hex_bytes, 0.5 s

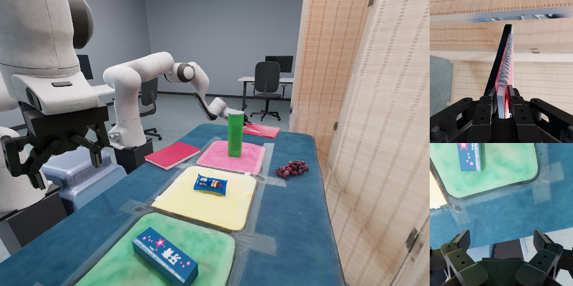R -276 201 321, -17 98 12, -59 0 -81, 85. L 231 414 1281, 66 16 -73, 11 -99 -12, 13. Camera 425, 0 40 92, 100 0 0

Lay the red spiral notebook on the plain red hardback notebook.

8008008008008008000117FEB0D7787FF811808FFF
